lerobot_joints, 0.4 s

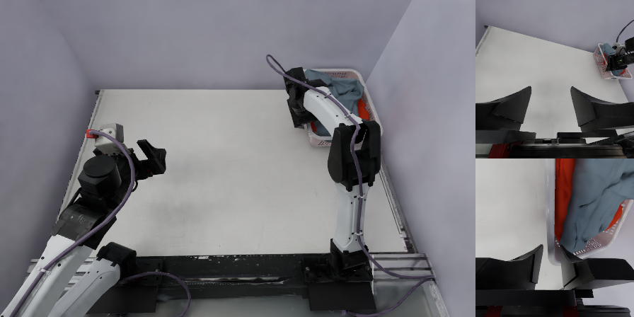R joints 13 125 107 -51 27 0, 478 -274 107, 42 -37 -83, 4 -90 43, 37. L joints -21 34 35 -17 -12 -23, 262 230 249, 96 -13 -26, -5 -95 31, 88. Camera -124 5 858, 52 -3 -85, -2 -100 2
{"right_j1.pos": 13.2, "right_j2.pos": 125.4, "right_j3.pos": 107.1, "right_j4.pos": -50.8, "right_j5.pos": 27.5, "right_j6.pos": -0.2, "right_grip.pos": 42, "left_j1.pos": -20.7, "left_j2.pos": 34.1, "left_j3.pos": 35.1, "left_j4.pos": -16.5, "left_j5.pos": -12.5, "left_j6.pos": -22.7, "left_grip.pos": 100}

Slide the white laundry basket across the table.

{"right_j1.pos": 11.9, "right_j2.pos": 127.3, "right_j3.pos": 105.1, "right_j4.pos": -46.0, "right_j5.pos": 25.9, "right_j6.pos": -1.3, "right_grip.pos": 42, "left_j1.pos": -20.7, "left_j2.pos": 34.1, "left_j3.pos": 35.1, "left_j4.pos": -16.5, "left_j5.pos": -12.5, "left_j6.pos": -22.7, "left_grip.pos": 100}
